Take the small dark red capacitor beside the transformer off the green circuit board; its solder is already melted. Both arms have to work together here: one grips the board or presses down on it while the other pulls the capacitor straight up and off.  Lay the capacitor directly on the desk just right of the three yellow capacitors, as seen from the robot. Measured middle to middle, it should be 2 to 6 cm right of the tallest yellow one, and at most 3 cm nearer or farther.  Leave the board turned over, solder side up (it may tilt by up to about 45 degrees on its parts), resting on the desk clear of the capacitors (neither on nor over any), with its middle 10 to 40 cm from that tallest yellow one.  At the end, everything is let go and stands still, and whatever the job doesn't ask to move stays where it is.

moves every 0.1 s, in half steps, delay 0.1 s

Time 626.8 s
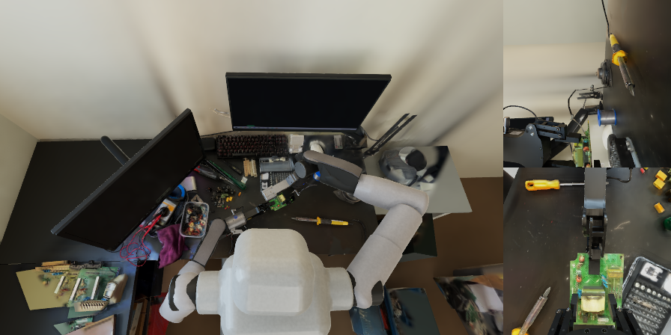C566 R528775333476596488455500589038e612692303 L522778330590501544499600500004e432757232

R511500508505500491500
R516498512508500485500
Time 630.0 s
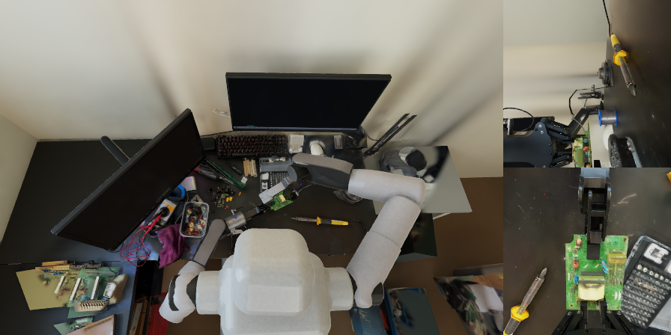C566 R533777336494600497455500589014e605681307 L522778330590501544499600501004e432757232

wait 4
R500502500500500500493
R500502500500500500493
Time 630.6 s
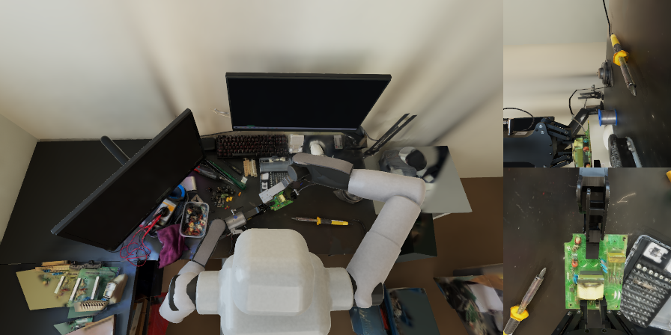C566 R533777337494600497455500589010e605681307 L522778330590501544499600501004e432757232

hold
hold
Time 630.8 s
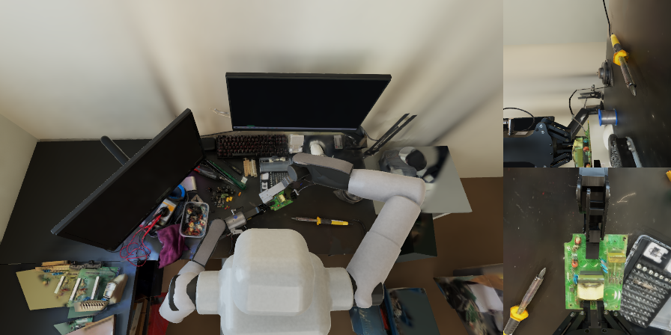C566 R533777337494600497455500589007e605681307 L522778330590501544499600501004e432757232

R500496500
R500492500
R500480500
R500472500
